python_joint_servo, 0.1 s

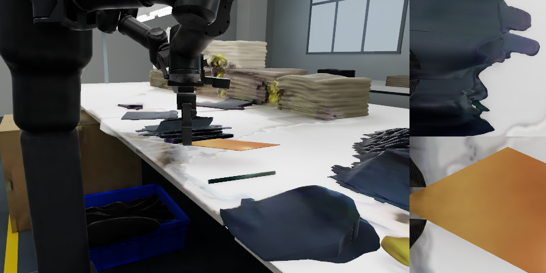R joints 88 -125 -69 -132 -167 -13 -72, 323 -158 64, 0 -1 -100, -42 -91 1, 36. L joints 74 140 59 -109 153 12 58, 485 125 88, 34 0 -94, 0 -100 0, 10. Camera -81 -972 300, 48 84 -24, 87 -49 1
right.servo_j([1.544, -2.176, -1.200, -2.299, -2.918, -0.221, -1.252])
right.gripper.move(0.036)
left.servo_j([1.285, 2.445, 1.023, -1.894, 2.663, 0.210, 1.017])
left.gripper.move(0.010)

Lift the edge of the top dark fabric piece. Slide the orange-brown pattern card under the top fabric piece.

right.servo_j([1.538, -2.172, -1.204, -2.305, -2.921, -0.221, -1.254])
right.gripper.move(0.000)
left.servo_j([1.279, 2.443, 1.026, -1.899, 2.664, 0.212, 1.018])
left.gripper.move(0.000)
